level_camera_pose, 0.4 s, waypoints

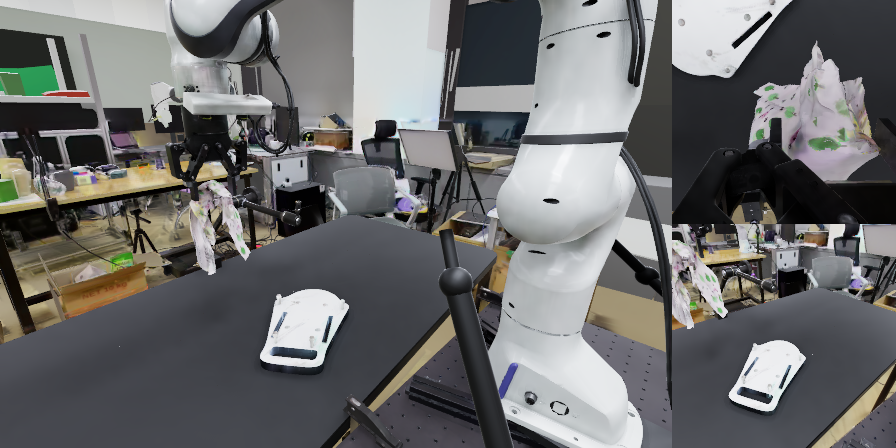R -232 155 604, 0 100 0, -73 0 -68, 65. Camera 485, 0 33 94, 100 0 0
R442539401500600500427500432065

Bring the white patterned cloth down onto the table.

R430555384500600500427500432026
